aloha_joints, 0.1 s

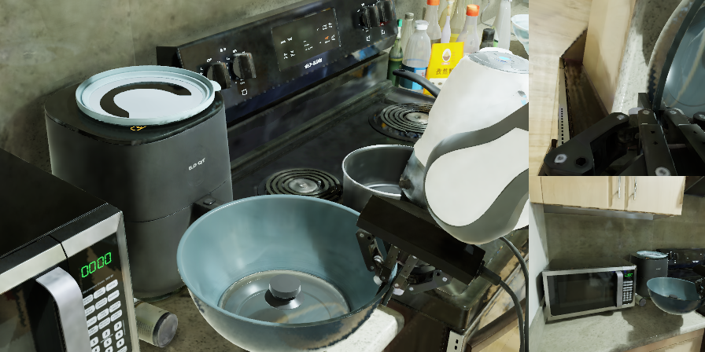R joints -12 -10 -2 -152 12 156 61, 467 -109 108, 27 2 -96, 96 9 27, 6. Camera 242 533 648, 47 -74 -48, -84 -54 0
[-0.206, -0.180, -0.038, -2.655, 0.216, 2.729, 1.066, 0.07]

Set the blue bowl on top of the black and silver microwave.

[-0.204, -0.168, -0.038, -2.645, 0.217, 2.734, 1.064, 0.00]
